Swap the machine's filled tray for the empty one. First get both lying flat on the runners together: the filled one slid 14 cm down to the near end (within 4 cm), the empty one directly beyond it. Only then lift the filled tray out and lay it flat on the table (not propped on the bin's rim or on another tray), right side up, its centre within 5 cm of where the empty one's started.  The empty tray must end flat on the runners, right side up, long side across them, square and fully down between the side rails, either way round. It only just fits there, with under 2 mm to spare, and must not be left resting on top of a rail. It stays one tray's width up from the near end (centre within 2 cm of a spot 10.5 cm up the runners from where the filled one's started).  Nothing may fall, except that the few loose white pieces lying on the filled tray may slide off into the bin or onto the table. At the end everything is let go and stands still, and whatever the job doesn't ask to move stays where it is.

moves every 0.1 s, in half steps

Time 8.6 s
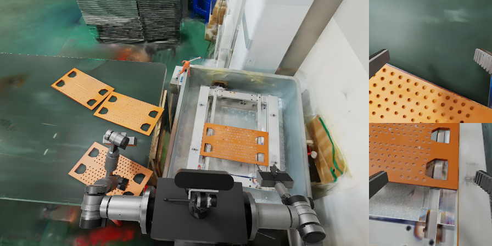C557 R618776355507563578600497494092e623754231 L414772386500595531600501496092e404757328

R497502512 L488500495
R495502524 L477502491500502500500
R489502543496502500500 L459502486502504500500
R483504557494502500500 L447502481502506498500
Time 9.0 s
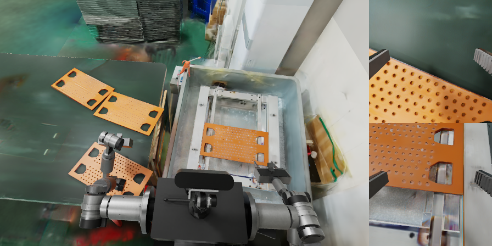C557 R615777361507565576600497494092e621760242 L407771383501595532600501494092e399757325

R479502579494504502500 L426502474504508498491
R473504592492504502500 L410502469504510498491
R468504600490504503500 L404502466504512498489
R468504602488506503500 L404502466506514498492
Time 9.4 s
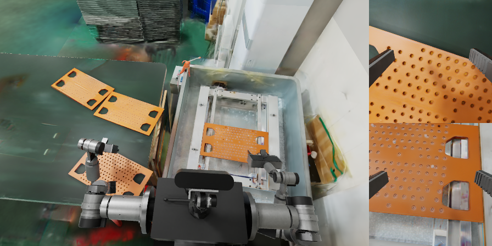C557 R609778379508570571600498491092e613769273 L388771377505594535599500485081e388758315

R468504604486506503500 L400502464508516498488
R466506604486506503500 L398502464506516496491
R464506610486506503500 L392502462506518496488
R463506616484506503500 L385502461508518496491
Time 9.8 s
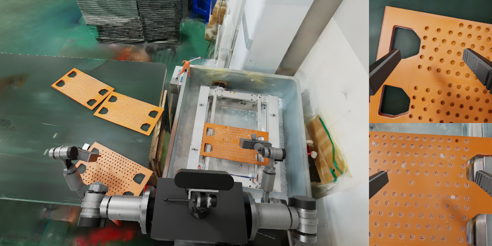C557 R602780402509578562599499487092e604765302 L365771369512591539596500471066e377756305

R463506614484506503500 L387504461508516496488
R464508608486506503500 L392508462508514498491
R470514596490504503500 L406516466506512498491
R475514584492504502500 L418522471504508498494
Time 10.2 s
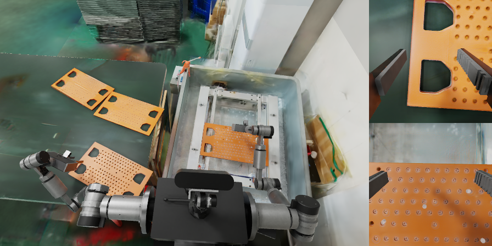C557 R595783423509584553599500483092e598754322 L344773361518589542592500460054e369751297

R482520563494504502500 L443530479502506498495
R485520551496502500500 L461538486
R494524530 L482538493500502498500
R497522516 L496534496
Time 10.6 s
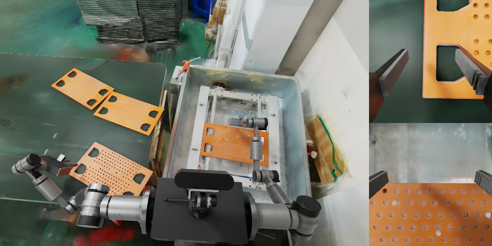C557 R592787432510585551598500482092e596748329 L337779359520589542590500457051e367750294

R500516506 L502520498
R502506502 L502508500
R502504500 L500504500
R502504500 L500504500
R504504500 L502506500
R504504500 L502506500
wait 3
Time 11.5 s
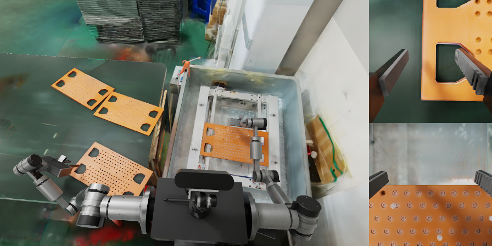C557 R592788433510585551598500482092e595748330 L337780359520588542590500457051e368751293

R503514512 L498516502
R503528524 L496530506
R504544526 L496542506
R503552524 L496546506
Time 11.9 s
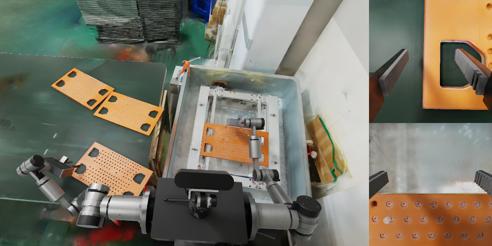C557 R592796437509585551598500483092e596747330 L336787360520588542590500457051e369752292

R503544512 L500538502
R502530504 L500526500
R500516494496500502500 L500516500500500500460
R497506486492500502500 L500508500500500500460
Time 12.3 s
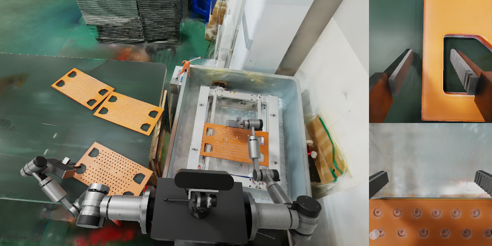C557 R592801437509586550598500482092e596747331 L336792361520588542590500457034e371754292

R495502476486500503500 L500504500500500500466
R494504468482500503500 L500504500500500500479
R492504460478500503500 L500502500500500500486
R491508452476500503500 L500500500500500500486
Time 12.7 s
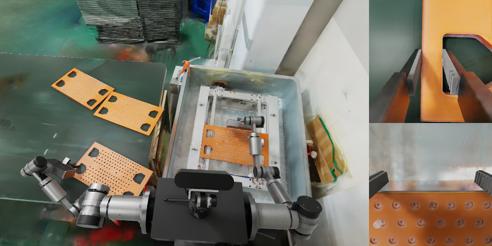C557 R591800431507592539598500482092e596744334 L336792361521588542590500457022e371754291

R491510444470500506500 L504500492500498500486
R488510437466500506500 L507498486
R488508433468500506500 L512496473500494500490
R488508435472500506500 L518496465500492500490
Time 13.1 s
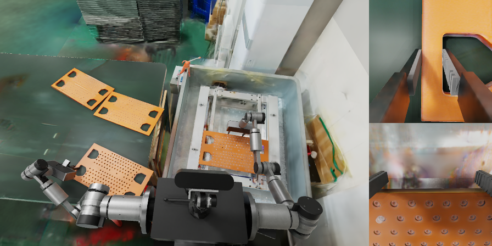C557 R590803418504598517598500481092e596741336 L337792356518589543592501460022e374756289

R488508437486498503500 L523500457500490498490
R488508439 L525502450500488498490
R488512439 L525500448500486500490
R489510443 L525500448500486500490
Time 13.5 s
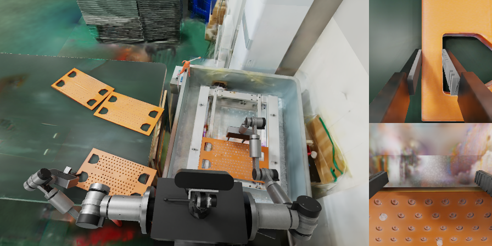C557 R588804406503599514598500482092e595747330 L342792346514589544595500469022e382760283

R489510449 L523502455500490498490
R491508454 L524502461500492498490
R494506464 L518502471
R494506472 L515502479
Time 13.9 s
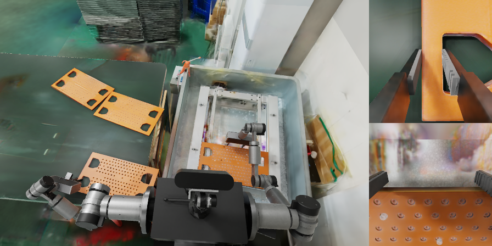C557 R586805398503599514598500482092e594752324 L346792339512588545597499475021e387763279

R497504484 L510500491
R498502492 L504500498
hold
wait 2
R500488506
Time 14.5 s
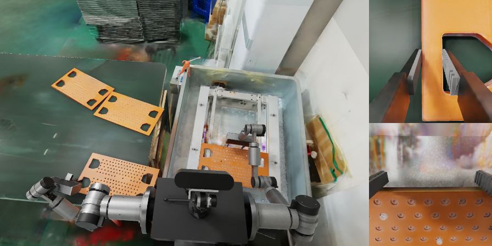C557 R586805397503599513598500482092e593753324 L346792338512588545597499475021e388763278

R503474516
R487456519
R473440524
R443428519506490504500
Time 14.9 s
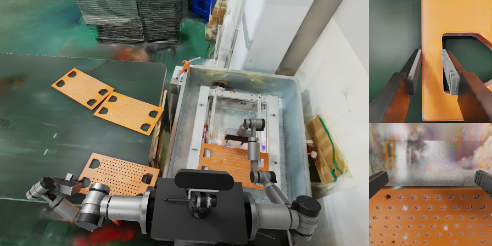C557 R581795400502599513599500483092e591748329 L347792338512588545597499475022e388763278

R419422513508484506500
R400422504510478507500
R394422498515476509500
R387434481517472509500
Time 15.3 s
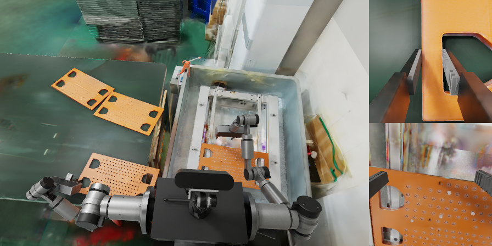C557 R561779400494597521600507499092e582744330 L347792338512588545597499475022e388763278

R382446469517470509500
R381464455517468511495
R381474447517466511495
R382482439517466511495
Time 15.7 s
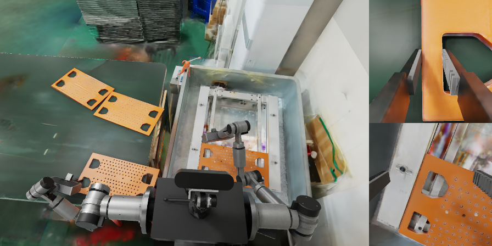C557 R536772390480593530596512524088e573747323 L347792338513588545597499474022e388763278

R384486433519464513500
R386492431519462513500
R386492431519462513500
R386492431521462513500
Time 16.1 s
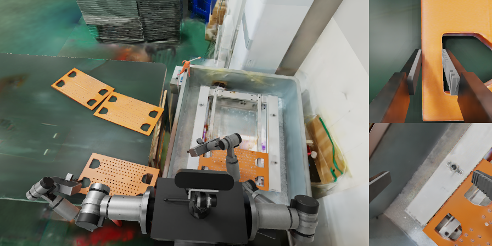C557 R512770376463586535584515552086e567753310 L347792338513588545597499474022e388763278

R386492431521464513500
R386492429519464513500
R386492429519464513500
R388492429519464513495
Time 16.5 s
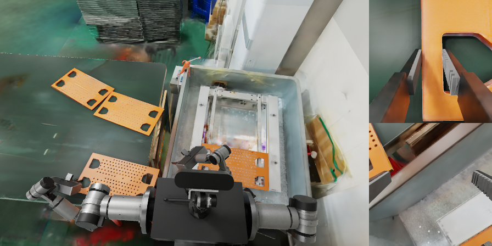C557 R488768361446576535566513574085e564756299 L347792338513588545597499474022e388763278

R388494429519464511495
R389500426517468511500
R391502424517470511500
R397510420515470509500e499506478
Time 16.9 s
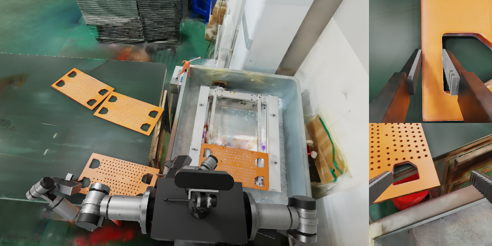C557 R464768346432568529545506589082e562758291 L347792338513588545597499474022e388763278

R401518416513472509500e501506482
R413530419512478507500
R423538420510480507500
R442542433508486506500
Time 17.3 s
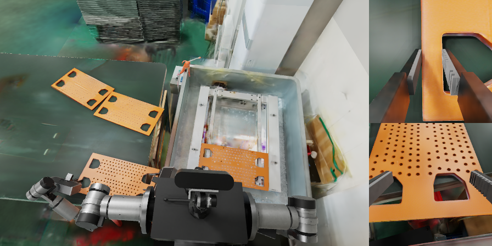C557 R446775329424561523529501596082e562759286 L347792338513588545597499474022e388763278

R457544450504492504500
R476540471
R491532488
R498516498
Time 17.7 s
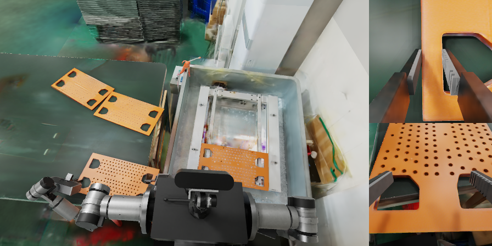C557 R441781323423560521527500596082e563760283 L347792338513588545597499474022e388763278

R500506500
hold
hold
R500512508500498498500
R501526514500498496500
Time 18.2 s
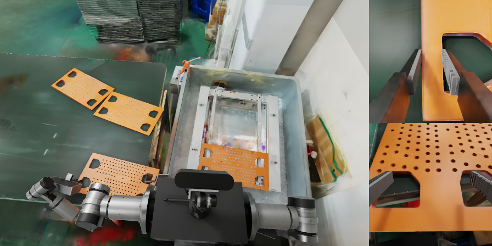C557 R441784323423561520526500597082e563760283 L347792338513588545597499474022e388763278

R503538514500498494500
R503544512498498492500
R502538506498498492500
R500528502
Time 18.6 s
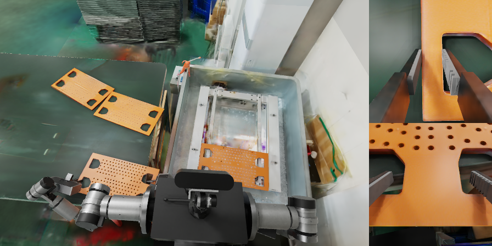C557 R442793326426565519525500597082e563760286 L347792338513588545597499474022e388763278

R501514510500496494478 L500500502500496500490
R503506520500494492478 L500500502500494500490
R504502532497492488487 L500500500500490500490
R502502536497490486500 L500500498500484500490
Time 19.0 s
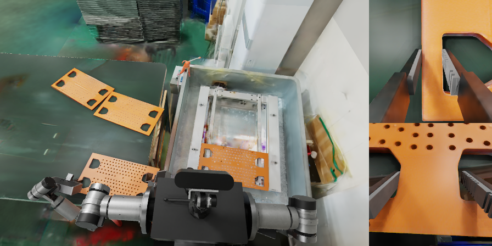C557 R442794329430570513519501598063e560756292 L347792338510588545597500478022e390764279

R500500540499488488500 L500500498500484498490
R500500536499490488500 L500500498500486498490
R500500532499494490500 L498500500500490500490
R499500522500494494500 L498500504500492500490
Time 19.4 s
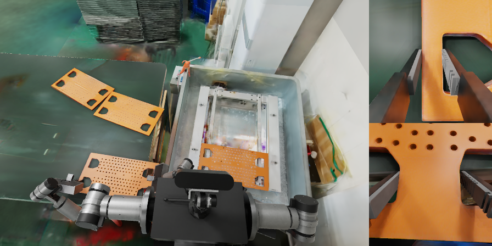C557 R442794335435576508513501599062e555751301 L347792338508588546599500484021e392765279

R501500514500498496478
R500498506500500498478
R500498502502500500483
R500500502502500500483
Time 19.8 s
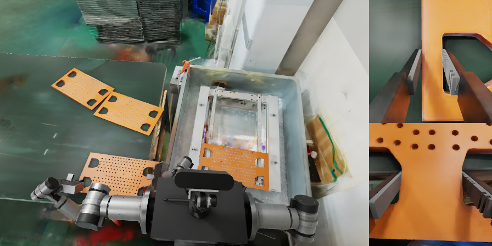C557 R442794336436576507512500599057e555749302 L347792338507588546599499486021e392765279

R500502502500500500483
R500492502 L500492500
R500484502 L500486500
R500474500 L500478500
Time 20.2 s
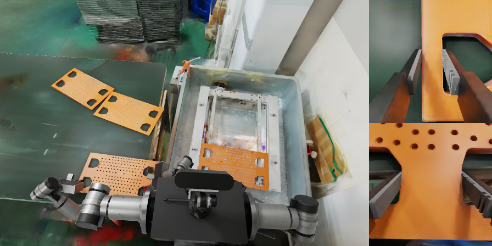C557 R443793337436577507512501599057e555749303 L348790338508589546599498486022e391764280

R498464500e503492522 L498470500
R498460502e504490526 L498464500
R500460504 L498464500
R500476502 L498478500
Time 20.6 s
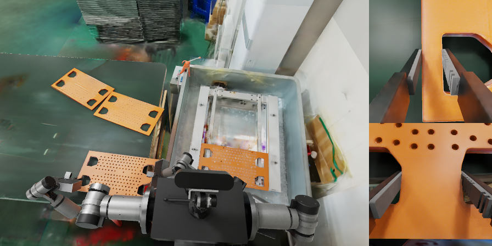C557 R444786337437577507513501599057e555747307 L349784338509588546599498486022e388763282

R500492500 L498494500
hold
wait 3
R505486516 L503486516
R512474529 L510474529
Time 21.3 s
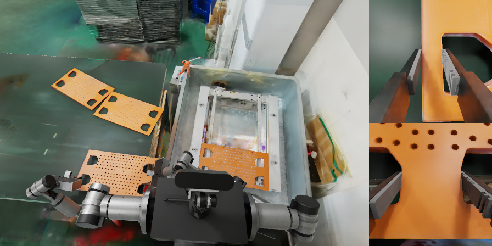C557 R444784339437577508513501599057e555746309 L349782340508588546599498486022e386762284

R519458547 L517458547
R523448557 L524448559
R538440572 L538440574
R551438581504500500490 L551438583
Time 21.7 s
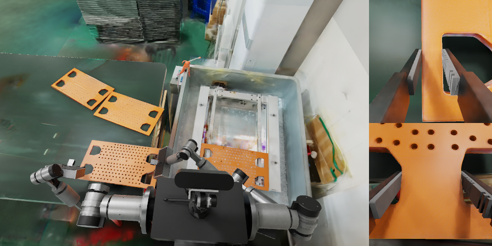C557 R451773352437577508513501599057e557742317 L356771353508589546599499486022e382760296

R571448582 L571448584504502500490
R587460577 L585460579
R598476570504500500490 L598476572
R604486564 L606488566504502500490
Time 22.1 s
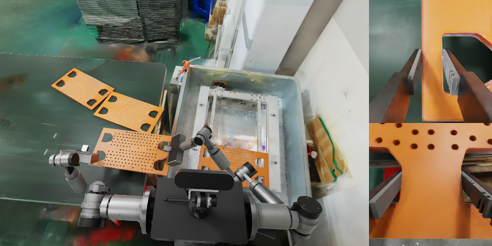C557 R469766367437577510514499599057e568741326 L374764369508588547599499485021e384758309

R606492560504500500490 L606492562
R606494558 L606494560
R608494558504500498490 L606494560506502500490
R608494558504500494490e549500517 L606494560508502498490
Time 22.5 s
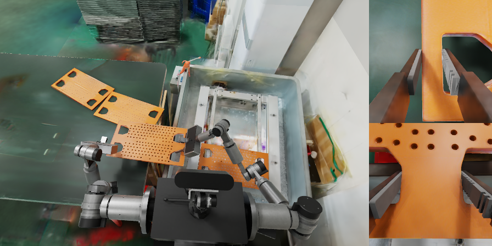C557 R492765379438578511514497599057e581743332 L396763382509586550599499485022e393759316

R610494558503502490490e543494519 L610496558508502498490
R611494556503502490490 L612494558510502499490
R613496551501500488490 L613496555512502499490
R613496549501500486490 L613496553512502497490e575510514
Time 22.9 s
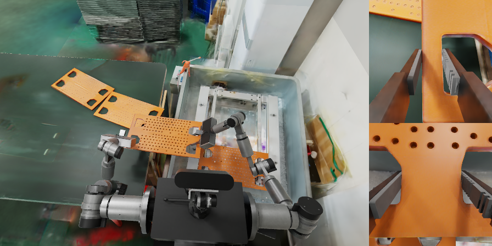C557 R515764391445583513516495599057e591740337 L420762394510582556599499484022e404761321

R615496547503500484490 L613498549514500497490e579510507
R617498543503500484490e539482518 L617498547514500497490
R617500539501500484490e537482514 L619500541514502497490
R616502537501502484490 L619500539514502497490
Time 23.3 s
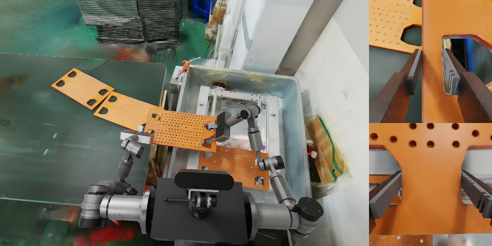C557 R540764399456588514517493598057e601736341 L444763403511576564599500483022e419762322

R620500533501502482490 L622502535514502497490
R622502529501500482490 L622502533514502497490
R622504525501500484490 L622504527512500497490
R624506523501500484490e540490502 L624502523514500497490
